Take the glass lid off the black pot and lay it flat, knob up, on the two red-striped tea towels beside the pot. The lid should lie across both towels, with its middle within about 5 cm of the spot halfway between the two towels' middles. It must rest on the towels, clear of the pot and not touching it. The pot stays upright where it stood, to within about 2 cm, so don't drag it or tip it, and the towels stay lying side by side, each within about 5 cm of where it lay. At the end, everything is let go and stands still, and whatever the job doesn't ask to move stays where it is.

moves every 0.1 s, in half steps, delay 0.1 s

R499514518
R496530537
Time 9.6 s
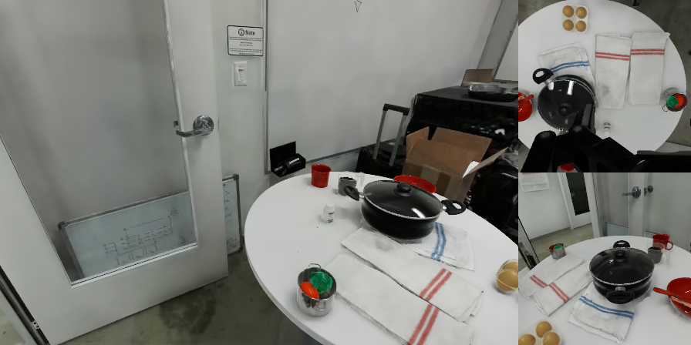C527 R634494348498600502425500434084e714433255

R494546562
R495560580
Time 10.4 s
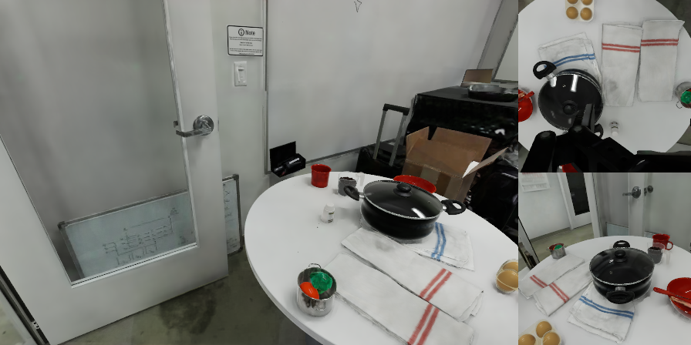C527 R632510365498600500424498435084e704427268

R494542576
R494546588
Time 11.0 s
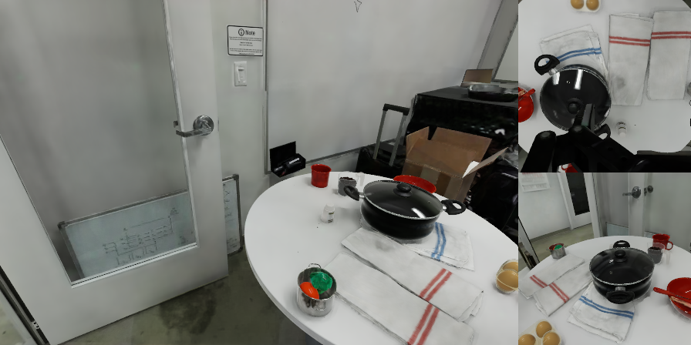C527 R631520377498600500424498435084e697424280

R495540572
R496544574
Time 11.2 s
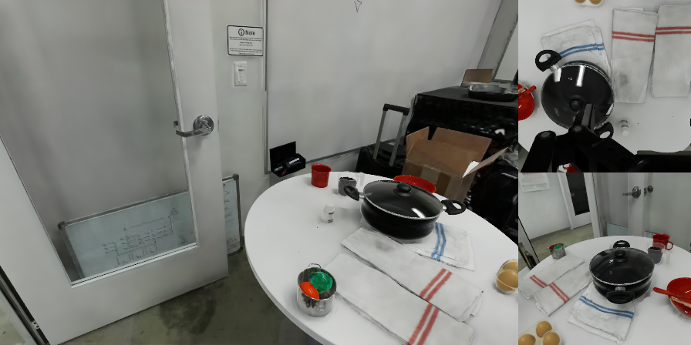C527 R630524381498600500424498435084e694424284

R494546578
R493554586
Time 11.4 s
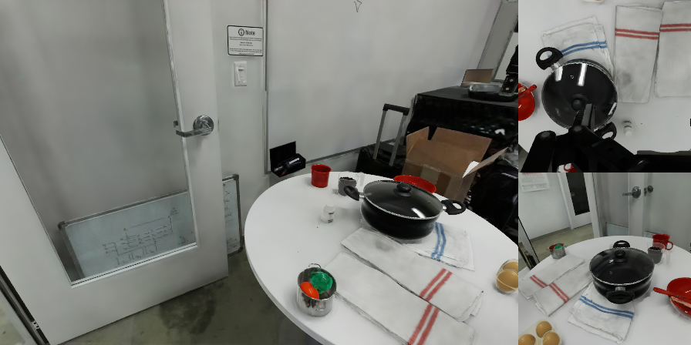C527 R630528385498600500424498435084e691424288

R495540572
R496546574
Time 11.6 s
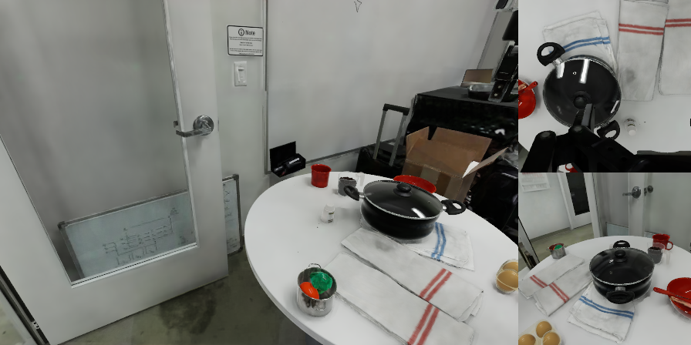C527 R630532390498600500424498435084e689425292

R494550576
R493558584
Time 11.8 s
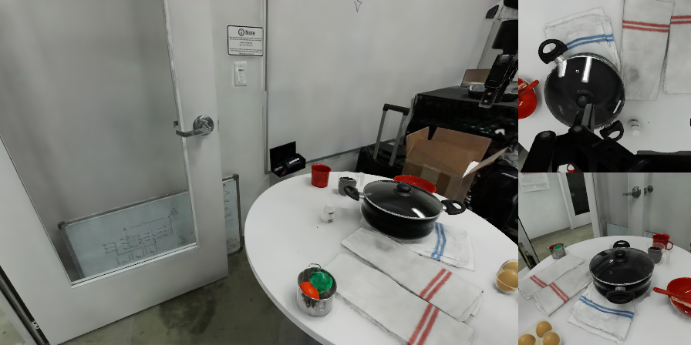C527 R630535393498600500424499435084e686425297

R495544568
R493550570500498500500
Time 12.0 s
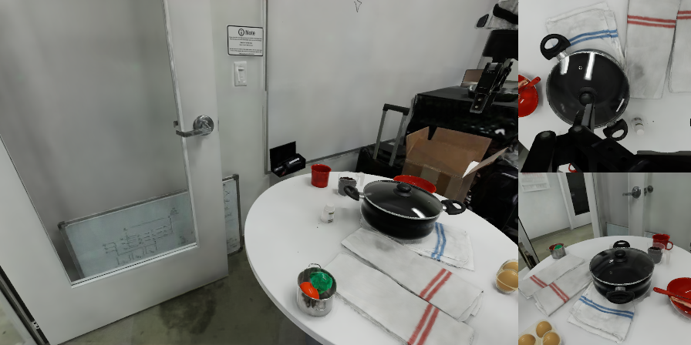C527 R630540398499600500424499435084e683426301

R489554573
R489560581
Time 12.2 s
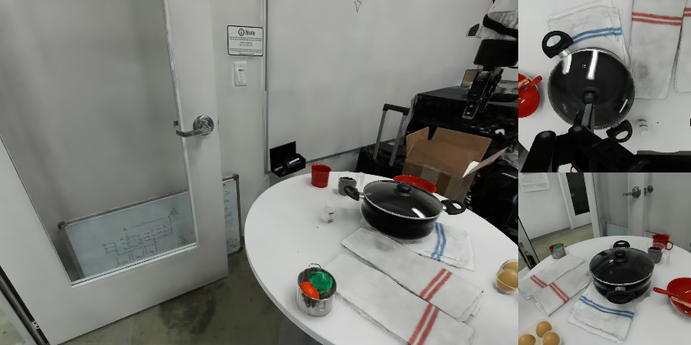C527 R629543401500600500424500435084e681428305

R487570585
R488576587
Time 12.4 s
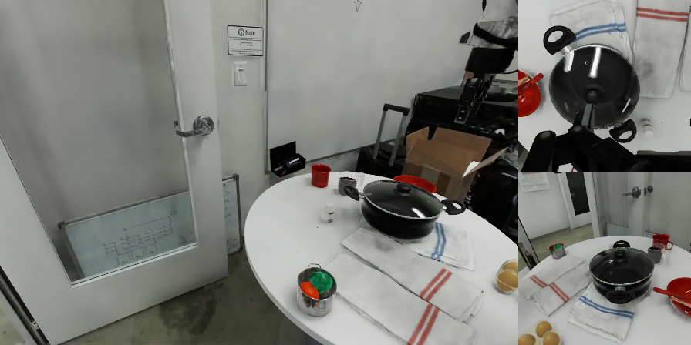C527 R629548406500600500424500435084e678430310

R488580587
R488556567
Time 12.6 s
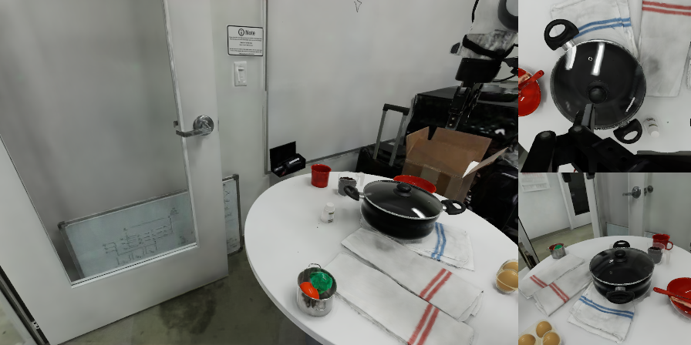C527 R629554410500600499424500435084e675432316

R488558565
R488558567
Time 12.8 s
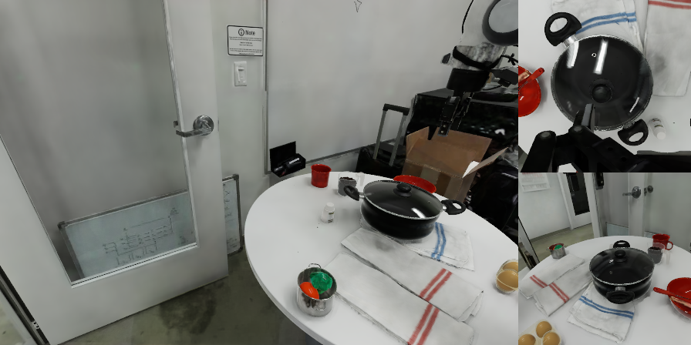C527 R628559414500600499424500435084e673435320

R489566571500498502500
R489578573
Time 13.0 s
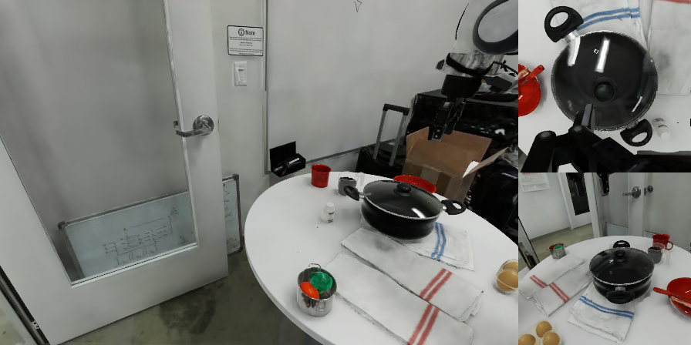C527 R628563417500600499424499435084e671438324

R490586575
R487592573
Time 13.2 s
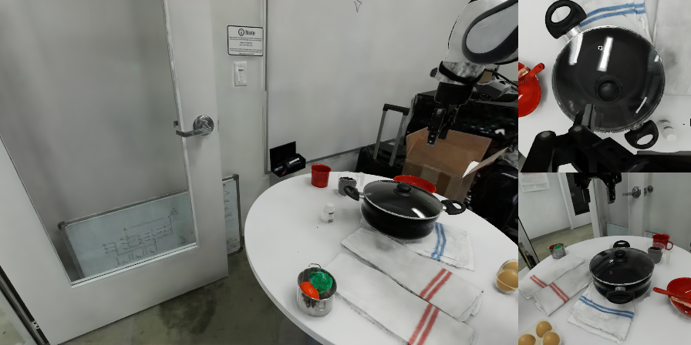C527 R628569421501600498424499435084e668442329

R489566558
R488566553
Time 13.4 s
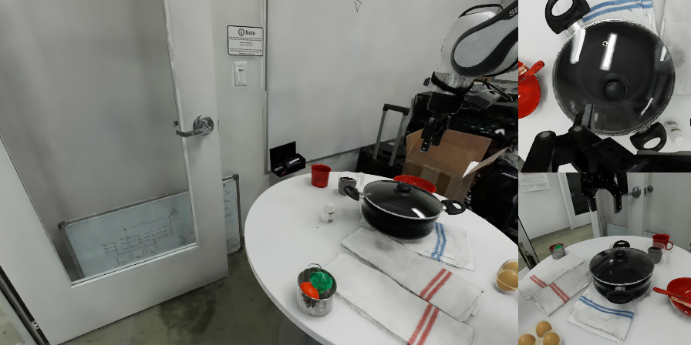C527 R628576424501600498424500435084e666446333

R488564549
R487566545
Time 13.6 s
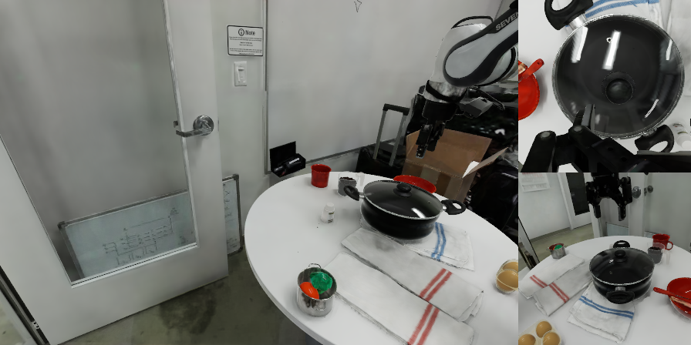C527 R628580426501600498424500435084e665449337

R489562542
R490556536
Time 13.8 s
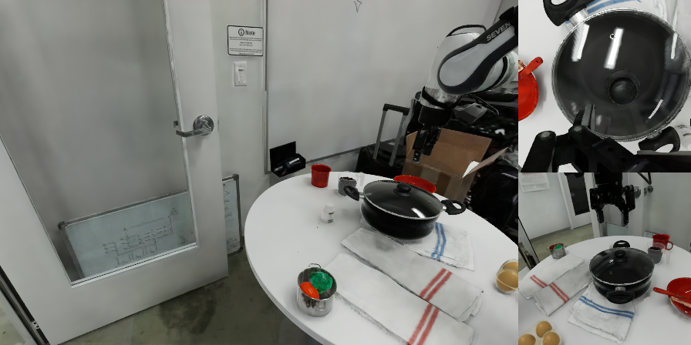C527 R627585428502600498424500435084e664452339

R489546530503498506500
R490536526503498506500
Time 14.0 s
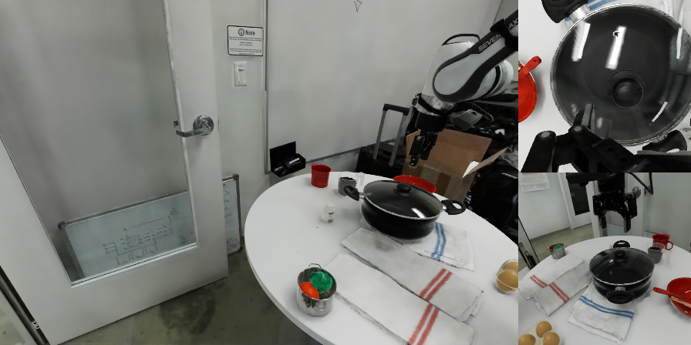C527 R627589430502600498424500435084e663455342

R489528522501498506500
R491522520
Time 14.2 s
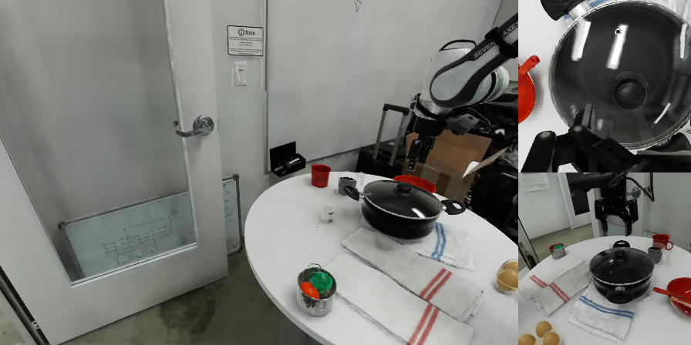C527 R627592430502600498424500435084e662457343

R491520518
R491520518
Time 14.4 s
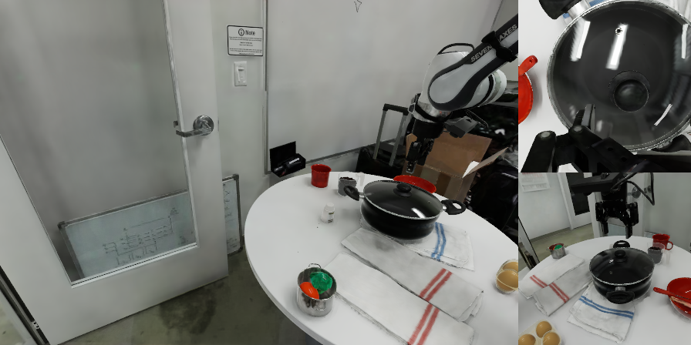C527 R627593430501600498424500435084e662458344

R491520518503498506500
R491518518503498506500
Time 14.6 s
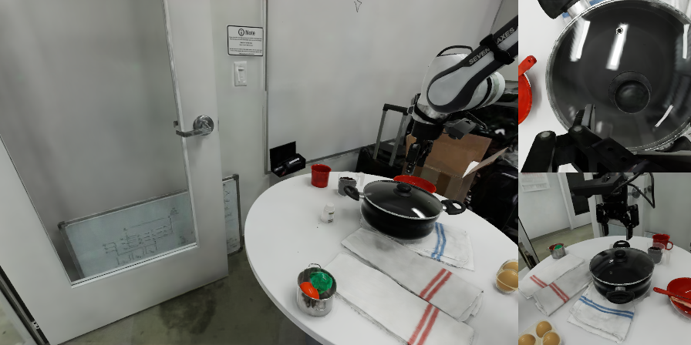C527 R627595431501600498424499435084e662459344

R492512515
R492506515
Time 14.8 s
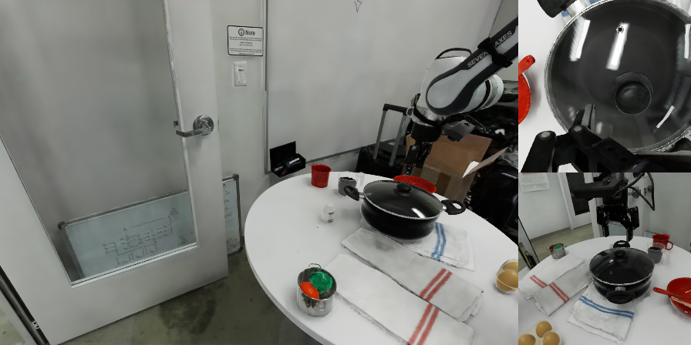C527 R627596431501600498425500434084e662460345

R492500513
R492498513
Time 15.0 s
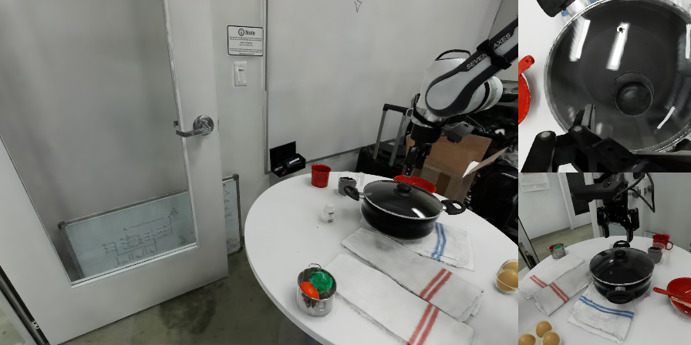C527 R627596431501600498425500434084e662460345

R492498513
R492498513
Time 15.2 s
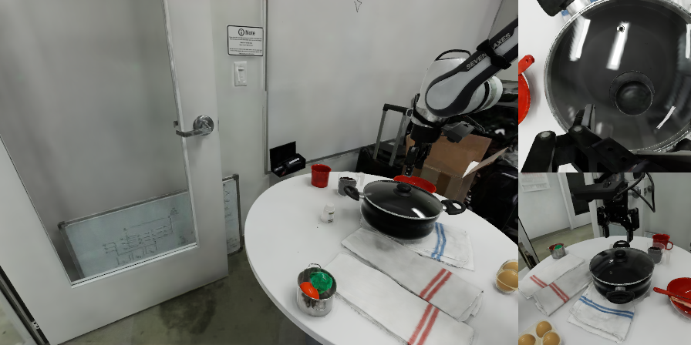C527 R627596431501600498425499434084e662460345

R494500511
R497500509
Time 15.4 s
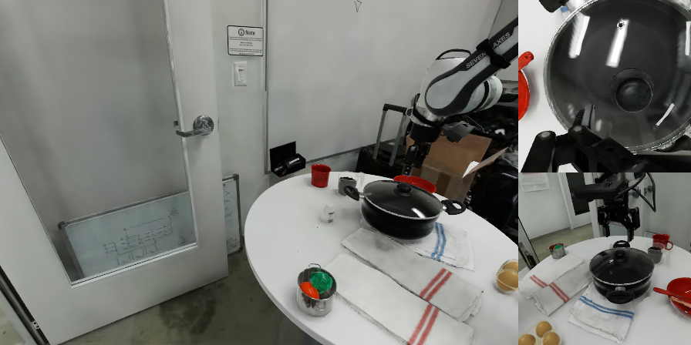C527 R626596432500600499425499434084e662460345

R499502504
hold
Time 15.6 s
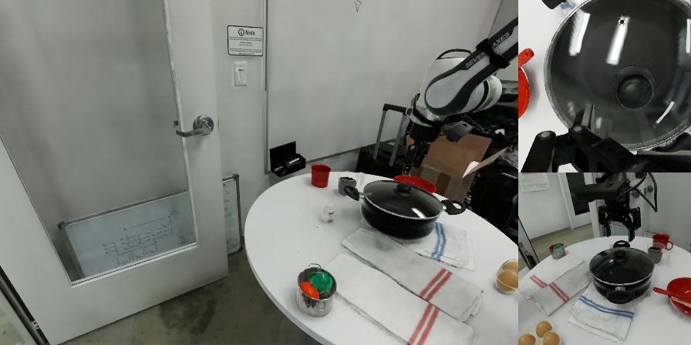C527 R626596433499600499425498434084e662460346

hold
hold
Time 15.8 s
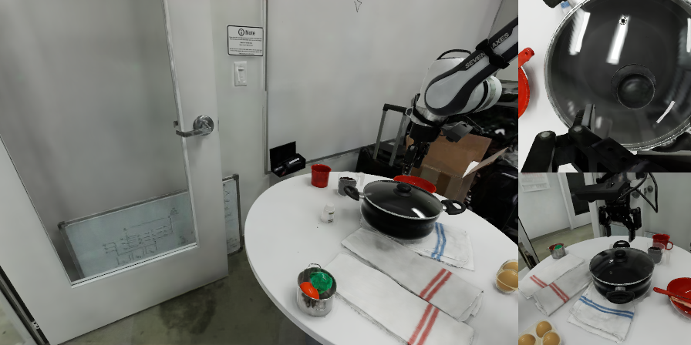C527 R626596433499600499425498434084e662461346

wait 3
R498522500
R494544501
R494566501
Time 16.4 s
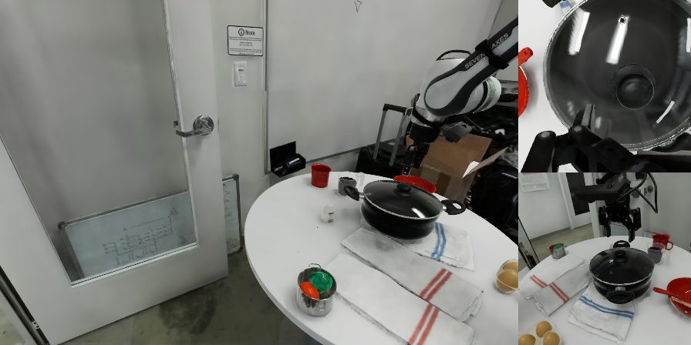C527 R626597433499600499425498434084e662461346

R494580503
R496574503
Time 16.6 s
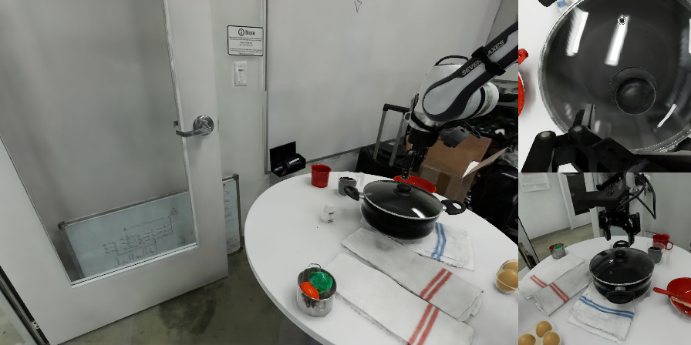C527 R626603432499600499425498434084e661465348

R497560505
R497540507
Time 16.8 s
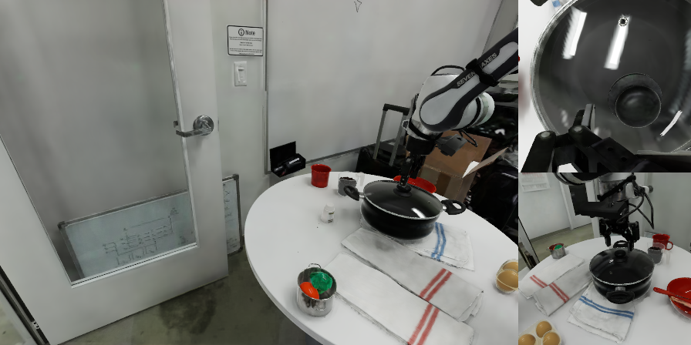C527 R626609432499600499425498434084e660468350

R497522507
R497510507500502500460
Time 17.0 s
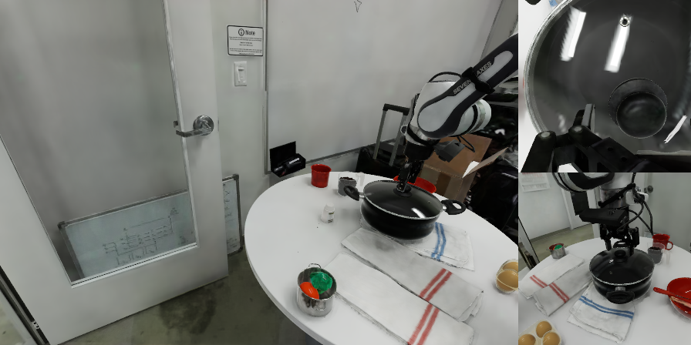C527 R626611432499600499425499434084e660470350

R497502505500502500460
R499500504500502500460
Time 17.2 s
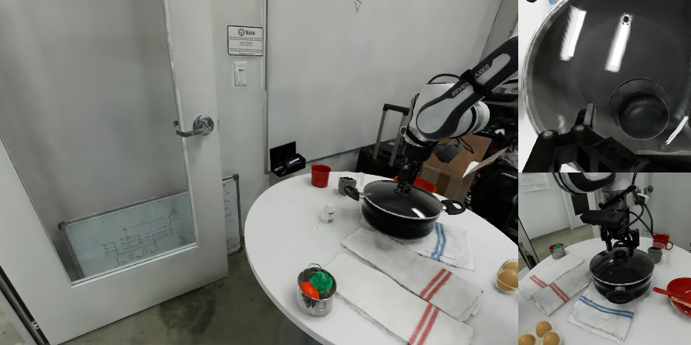C527 R625612433499600499425499434072e659471351

R500500502500502500460
R500500500500502500460
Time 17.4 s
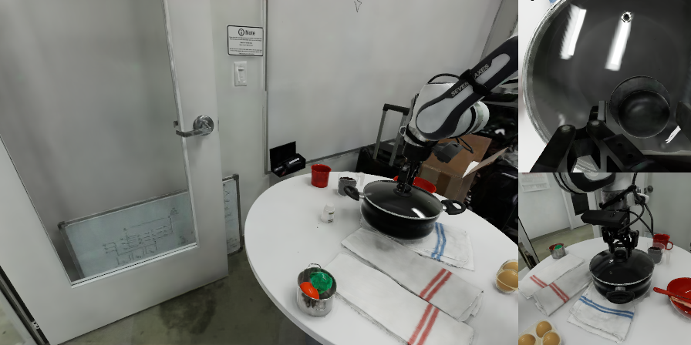C527 R625611433499600499425499434053e659471351

R500500500500502500460
R500500500500500500460
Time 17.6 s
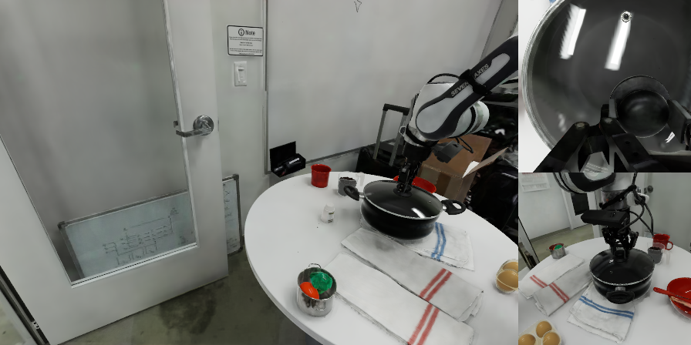C527 R625611433499600499425499434045e659471351

R500500500500500500460
R500500500500500500460
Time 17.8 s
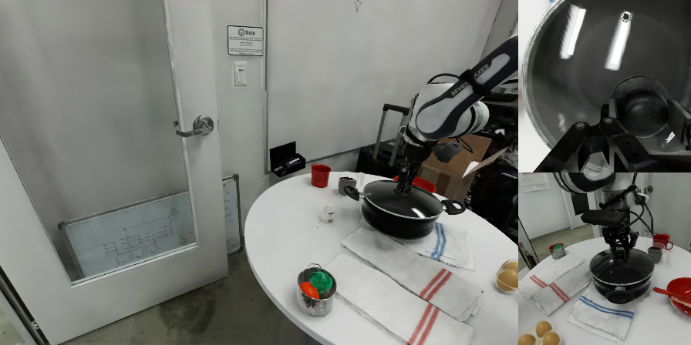C527 R625612433499600499425499434045e659471351

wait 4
R500494500
R500488500
R500474500
R500458500
R500438500
R502420498
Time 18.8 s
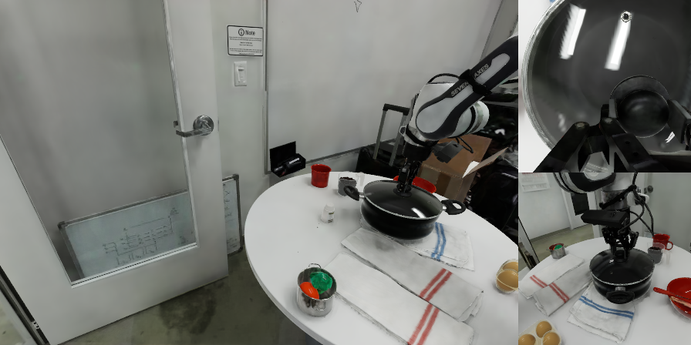C527 R625611433499600499425499434045e660471351

R501410496
R501408494
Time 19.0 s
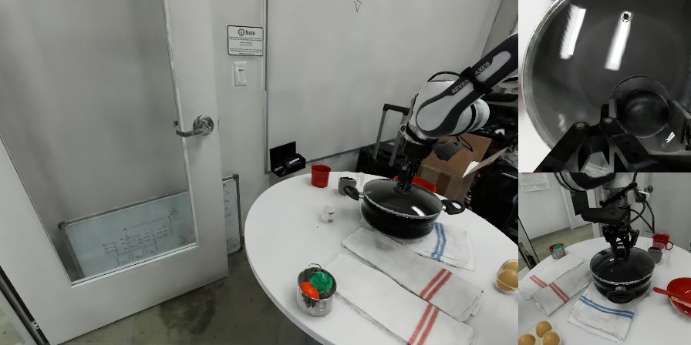C527 R625608434498600500425499434045e660469350

R506422487
R509442480
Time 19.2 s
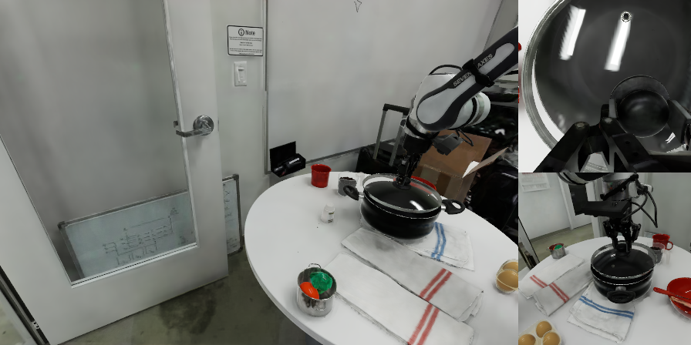C527 R624604436498600501425499434045e660467349

R512458476
R512468476495500497490
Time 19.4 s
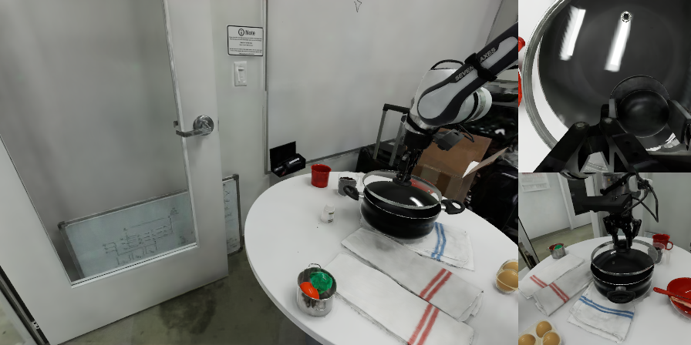C527 R624603436497600501425499434045e661466349

R513470478
R511468480
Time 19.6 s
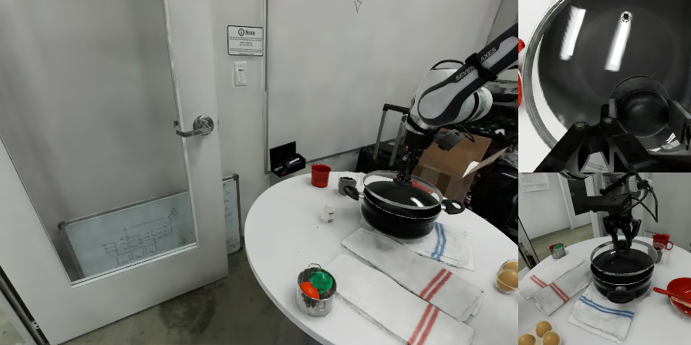C527 R624603435498600500425498434045e661466349

R510466484
R506470489
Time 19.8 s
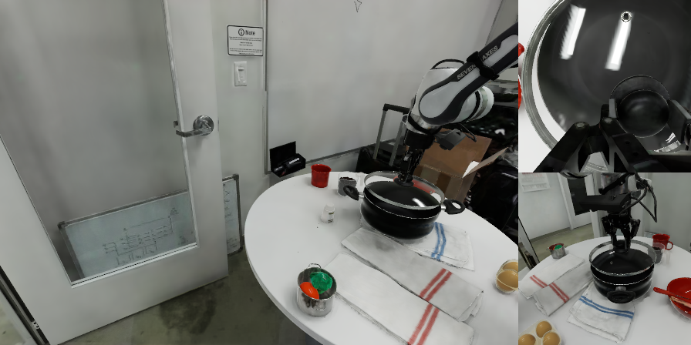C527 R625601434498600499425498434045e661464348

R505480493
R504492497
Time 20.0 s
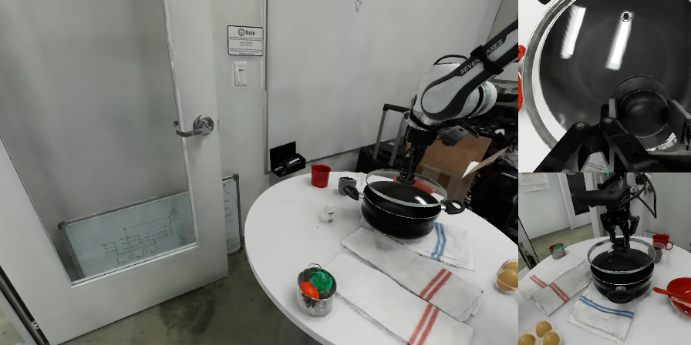C527 R625598433498600499425498434045e662462347

R502504500
R501510504
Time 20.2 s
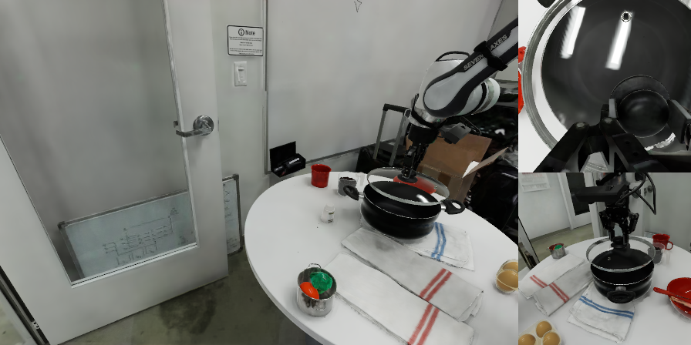C527 R625597432499600498425498434045e662461346

R499510506
R497508509
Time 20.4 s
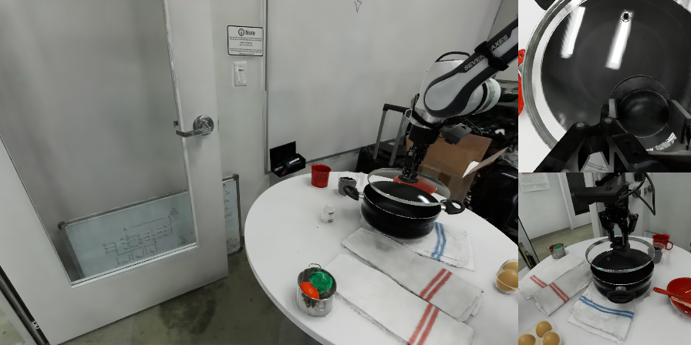C527 R626598432499600498425498434045e662461346

R497508509
R497508509
R495506509
R495506509
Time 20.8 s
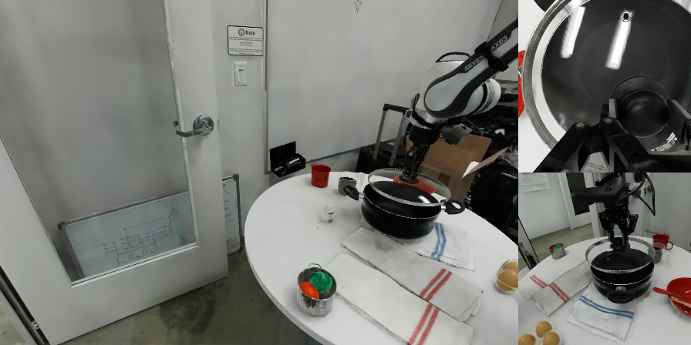C527 R626598432499600498425498434045e662461346

R496504511
R495502509
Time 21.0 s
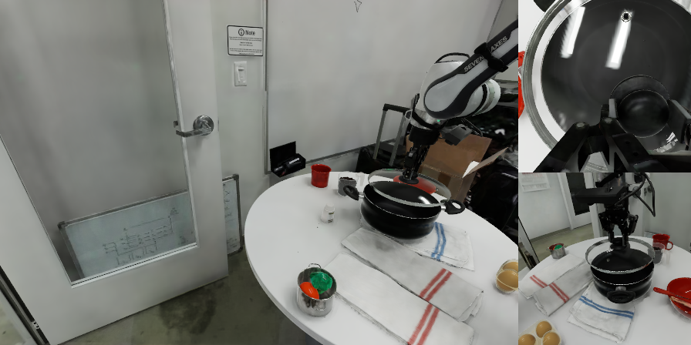C527 R626598432499600498425498434045e662462346

R495502509
R497500505
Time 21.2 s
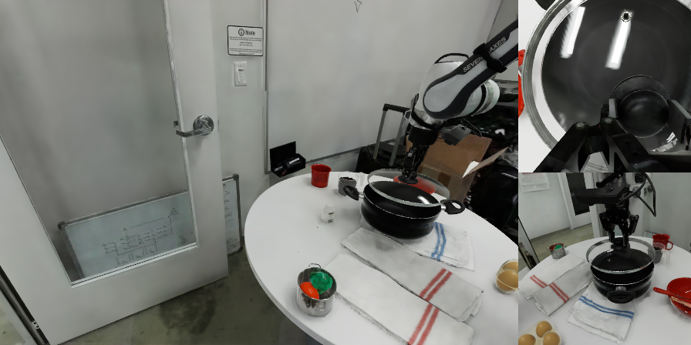C527 R626599433499600498425498434045e662462347

hold
hold
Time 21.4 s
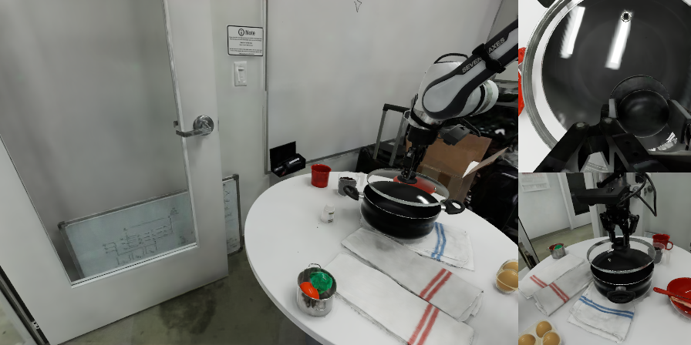C527 R625599433499600499425498434045e662462347

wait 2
R491498483
R484496464
R471492436
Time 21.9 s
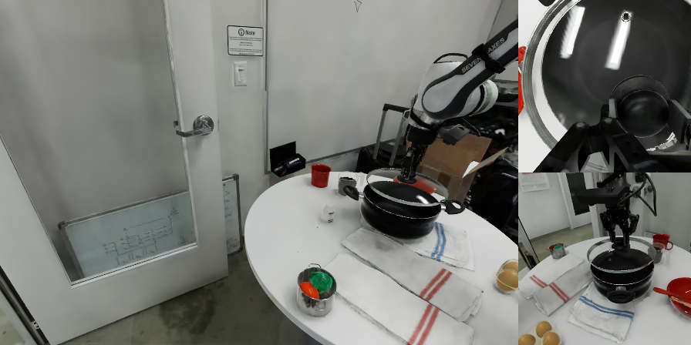C527 R624599433499600499425499434045e661462346

R466488412
R472482411
